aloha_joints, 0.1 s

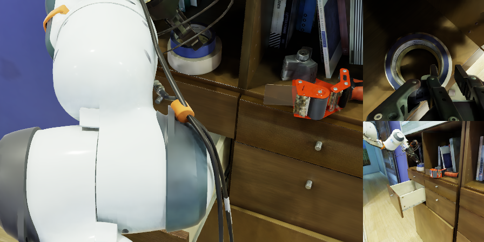R joints 18 11 3 -91 -34 112 -100, 677 132 434, 38 -38 -84, -73 -68 -2, 25. Camera -158 -144 1062, 68 24 -70, 34 -94 0
[0.311, 0.199, 0.060, -1.580, -0.587, 1.962, -1.749, 0.30]

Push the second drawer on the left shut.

[0.332, 0.090, 0.086, -1.680, -0.542, 1.940, -1.755, 0.31]
